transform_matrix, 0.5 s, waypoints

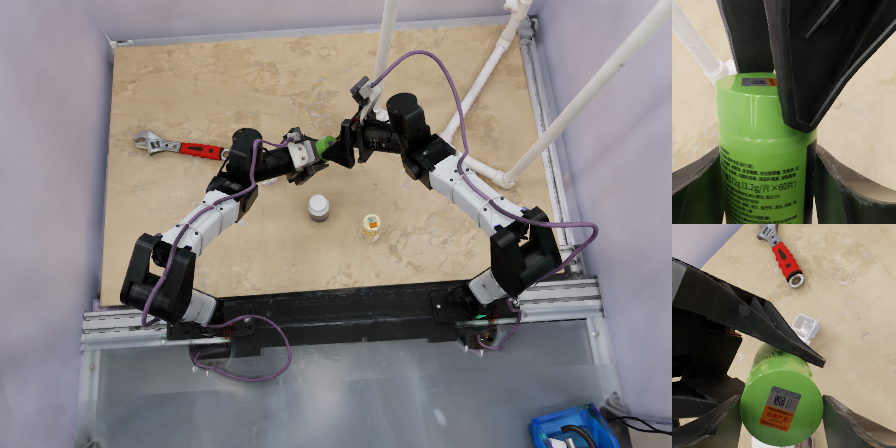R 331 2 215, 35 87 -35, 74 -49 -47, 49. L 332 29 173, 32 -92 -25, -94 -26 -23, 49. Camera -123 19 1215, 27 -1 -96, -6 -100 -1
right matrix: 0.580 0.736 0.350 0.331 0.092 -0.486 0.869 0.002 0.809 -0.472 -0.350 0.215; gripper: 0.049
left matrix: -0.145 -0.937 0.319 0.332 -0.304 -0.264 -0.915 0.029 0.942 -0.230 -0.246 0.173; gripper: 0.049

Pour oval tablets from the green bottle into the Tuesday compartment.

right matrix: 0.808 0.347 0.475 0.329 -0.137 -0.674 0.726 0.000 0.572 -0.652 -0.497 0.214; gripper: 0.005
left matrix: -0.160 -0.939 0.304 0.330 -0.289 -0.250 -0.924 0.027 0.944 -0.235 -0.231 0.175; gripper: 0.007
